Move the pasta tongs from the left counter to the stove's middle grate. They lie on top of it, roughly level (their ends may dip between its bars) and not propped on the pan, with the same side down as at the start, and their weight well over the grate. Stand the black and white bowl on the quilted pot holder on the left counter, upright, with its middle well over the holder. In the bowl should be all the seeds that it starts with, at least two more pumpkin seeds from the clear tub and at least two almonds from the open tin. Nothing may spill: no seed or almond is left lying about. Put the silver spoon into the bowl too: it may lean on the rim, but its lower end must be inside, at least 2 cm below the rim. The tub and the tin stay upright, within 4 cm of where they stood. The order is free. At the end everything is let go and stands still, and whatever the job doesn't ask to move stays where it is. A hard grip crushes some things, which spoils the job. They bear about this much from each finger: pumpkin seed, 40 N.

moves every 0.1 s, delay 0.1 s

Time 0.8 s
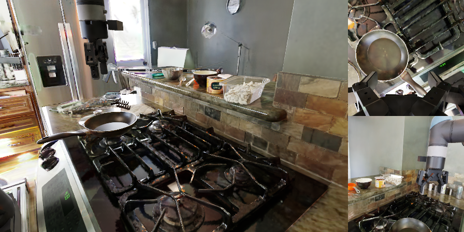C520 R440527416499600501505501400085

R467515570500490500500
R467515570500489500500
R467515569499489500500
R466515569499489500500
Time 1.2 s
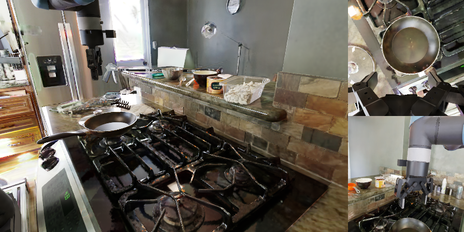C520 R429532441499600501518502402085

R466516570499490500500
R466516570500489500500
R467516570500489500500
R467516569500489500500
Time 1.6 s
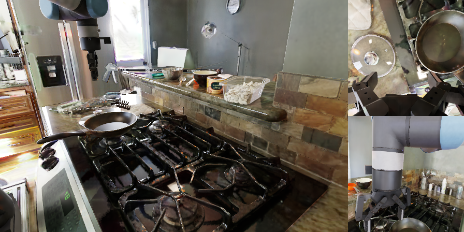C520 R417537467500600501531501405085

R467516569499490500500
R466516569499489500500
R466516569499489500500
R466517569499489500500
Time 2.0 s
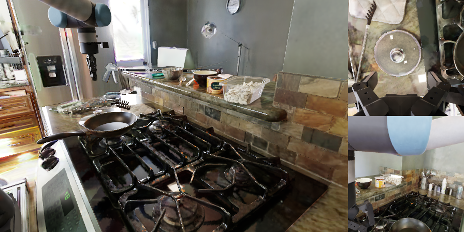C520 R406542492500600501544501410085

R466517568499490500500
R467517568499489500500
R467517568499489500500
R467518566499489500500
